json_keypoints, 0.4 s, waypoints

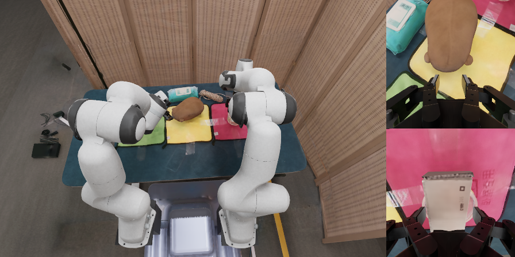R 574 -296 82, -31 2 -95, -5 -100 -1, 80. L 531 111 112, 27 -39 -88, -82 -58 0, 40. Camera -190 -37 1149, 52 1 -86, 0 -100 -1
{"right": {"points": [610.8, -298.1, 196.2, 576.3, -245.8, 82.3, 571.6, -345.5, 81.7]}, "left": {"points": [498.8, 157.2, 217.8, 506.6, 93.6, 112.0, 555.5, 128.3, 111.7]}}

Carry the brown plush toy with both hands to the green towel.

{"right": {"points": [610.0, -294.3, 222.8, 575.3, -242.3, 108.9, 569.8, -341.8, 108.7]}, "left": {"points": [497.9, 159.9, 214.3, 505.6, 96.2, 108.5, 554.3, 130.8, 108.1]}}
